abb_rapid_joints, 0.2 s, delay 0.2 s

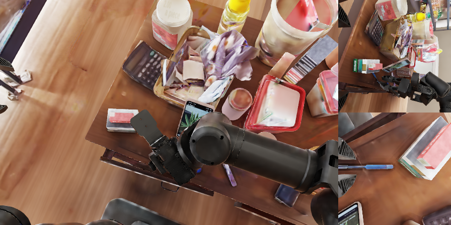R joints -85 -24 93 -114 -137 56 -60, 296 46 41, 13 23 -97, 87 -49 0, 25. L joints 51 56 60 -104 51 4 -87, 291 418 205, 32 -88 -34, -94 -35 0, 94. Camera 195 -18 851, 26 10 -96, 36 -93 0
T_ROB_R: MoveAbsJ [-85.0,-23.6,93.3,-113.9,-136.7,55.6,-60.1], vmax, fine, tool0;
T_ROB_R: g_MoveTo 24.6;
T_ROB_L: MoveAbsJ [51.4,55.7,59.9,-104.2,51.2,4.5,-86.6], vmax, fine, tool0;
T_ROB_L: g_MoveTo 94.4;

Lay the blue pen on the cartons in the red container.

T_ROB_R: MoveAbsJ [-84.0,-22.8,93.7,-112.7,-134.9,55.7,-59.2], vmax, fine, tool0;
T_ROB_R: g_MoveTo 24.2;
